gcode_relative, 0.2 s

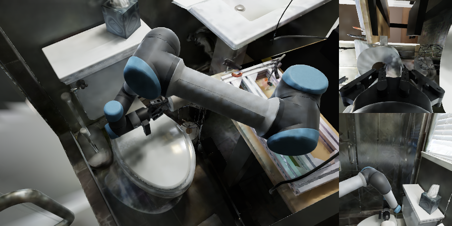R 426 149 212, -20 -98 1, -1 0 -100, 37. Camera -82 593 1162, 41 -37 -84, -67 -74 0

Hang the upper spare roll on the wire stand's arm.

G91 G1 X-4.4 Y-19.9 Z-1.0 A0.0 B0.0 C0.0 S0.3
